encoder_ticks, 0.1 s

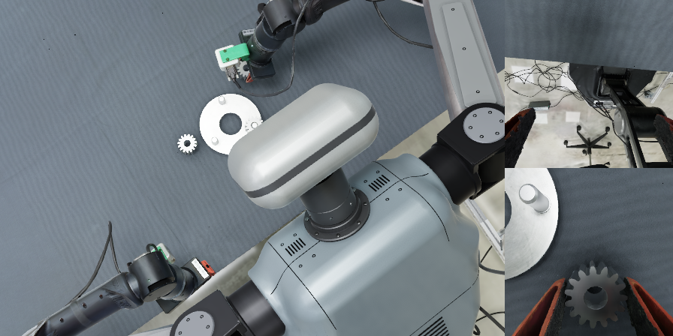R joints 16 144 -71 -26 -64 6, 414 -115 39, 10 32 -94, 94 -34 -2, 42. L joints -1 116 -17 31 89 -100, 94 253 93, -20 -10 -98, 7 -99 9, 91. Camera 53 138 1361, 13 -10 -99, -59 -81 0
2232,3691,1236,1751,1325,2114,42,2036,3363,1854,2402,3058,909,91

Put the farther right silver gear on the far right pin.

2290,3696,1290,1771,1294,2166,28,2036,3363,1854,2402,3058,909,91
